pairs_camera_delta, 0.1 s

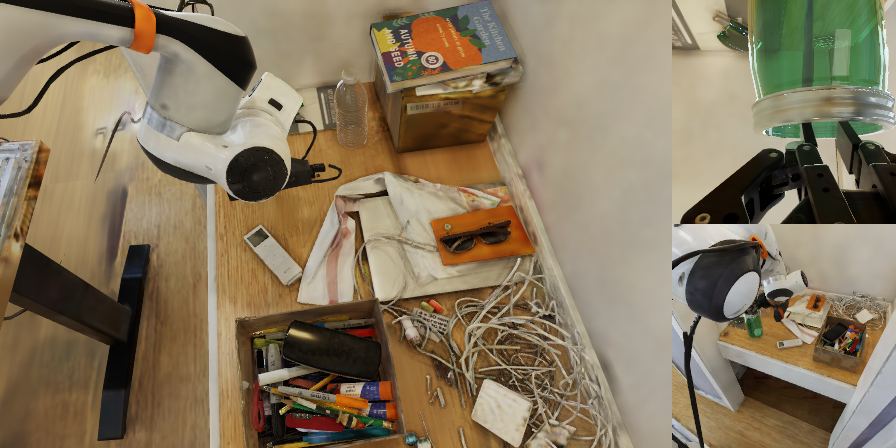R -159 -211 778, -21 -45 87, -97 22 -12, 23. Camera 769, 0 -46 -89

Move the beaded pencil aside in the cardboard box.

position x=+2 y=+0 z=+0 rotation rx=+0.1 ry=+0.0 rz=+0.0 grip=-1
